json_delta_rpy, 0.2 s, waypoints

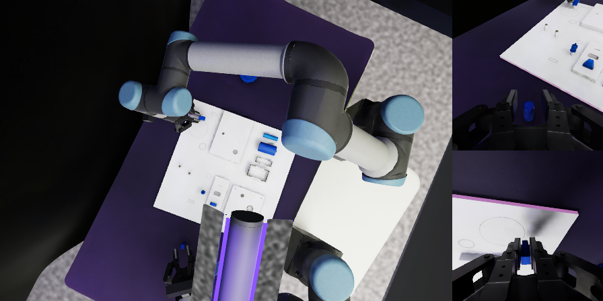R 554 -20 46, -52 -16 -84, 29 -96 0, 11. L 405 386 86, 49 -61 -62, -77 -63 0, 30. Camera 373 134 1343, 3 -7 -100, -91 -42 0

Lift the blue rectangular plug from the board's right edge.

{"right": {"position": {"x": 0.5, "y": 0.5, "z": 7.8}, "rotation": {"roll": 0.0, "pitch": -0.1, "yaw": 0.0}, "grip": 0.00}, "left": {"position": {"x": 0.0, "y": 0.0, "z": 0.2}}}
